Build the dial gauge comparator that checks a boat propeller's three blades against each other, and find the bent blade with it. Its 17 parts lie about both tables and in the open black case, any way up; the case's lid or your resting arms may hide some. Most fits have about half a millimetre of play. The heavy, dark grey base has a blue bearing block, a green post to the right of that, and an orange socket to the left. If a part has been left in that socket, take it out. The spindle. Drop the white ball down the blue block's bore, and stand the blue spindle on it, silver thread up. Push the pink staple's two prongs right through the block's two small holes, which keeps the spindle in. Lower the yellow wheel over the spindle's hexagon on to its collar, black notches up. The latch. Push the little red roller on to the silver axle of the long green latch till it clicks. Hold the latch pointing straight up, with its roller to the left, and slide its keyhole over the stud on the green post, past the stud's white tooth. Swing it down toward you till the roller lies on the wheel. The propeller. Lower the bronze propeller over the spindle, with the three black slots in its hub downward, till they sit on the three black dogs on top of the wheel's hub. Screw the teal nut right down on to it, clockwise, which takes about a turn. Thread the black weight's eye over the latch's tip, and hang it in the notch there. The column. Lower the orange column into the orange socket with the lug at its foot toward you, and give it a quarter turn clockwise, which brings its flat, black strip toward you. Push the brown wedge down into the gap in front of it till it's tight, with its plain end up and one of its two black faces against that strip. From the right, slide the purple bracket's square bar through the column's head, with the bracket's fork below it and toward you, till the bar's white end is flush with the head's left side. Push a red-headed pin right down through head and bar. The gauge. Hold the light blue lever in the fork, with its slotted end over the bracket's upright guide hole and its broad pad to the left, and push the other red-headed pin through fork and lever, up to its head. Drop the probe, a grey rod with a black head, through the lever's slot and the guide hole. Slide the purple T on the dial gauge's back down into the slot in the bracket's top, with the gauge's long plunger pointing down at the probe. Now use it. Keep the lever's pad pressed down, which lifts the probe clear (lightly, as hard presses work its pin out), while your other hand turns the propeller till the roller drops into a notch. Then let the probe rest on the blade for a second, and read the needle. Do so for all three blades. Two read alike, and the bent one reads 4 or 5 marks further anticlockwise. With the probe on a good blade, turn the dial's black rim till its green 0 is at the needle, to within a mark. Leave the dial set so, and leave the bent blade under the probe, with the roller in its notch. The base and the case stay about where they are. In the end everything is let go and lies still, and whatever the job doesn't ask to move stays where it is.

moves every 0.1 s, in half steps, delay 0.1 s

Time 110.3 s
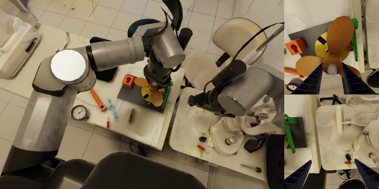C572 R564650283506599514594499465103e594564224 L513659313498600500582501443045e457581290

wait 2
L500502500
L500506500
L500508500
L500508500
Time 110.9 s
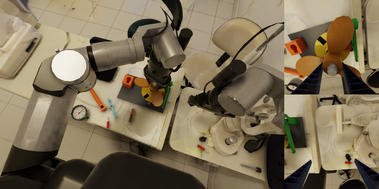C572 R564650283506599514594499465103e594564224 L513659313498600500582501443045e458581290

L500506500
L500506500
L500508500
L500508500
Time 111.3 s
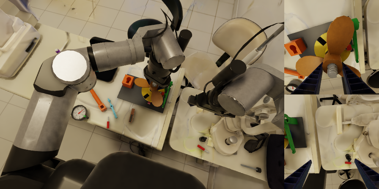C572 R564650283506599514594499465103e594564224 L513660313498600500582501443045e458582290

L500510500
L500506500
hold
hold
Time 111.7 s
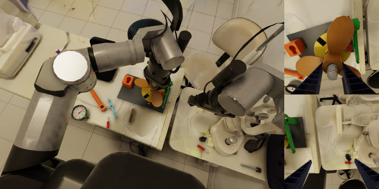C572 R564650283506599514594499465103e594564224 L513661313498600500582501443045e458582290

hold
L500500500
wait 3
L500500500500500500514
L500500500500500500513
L500500500500500500512
hold
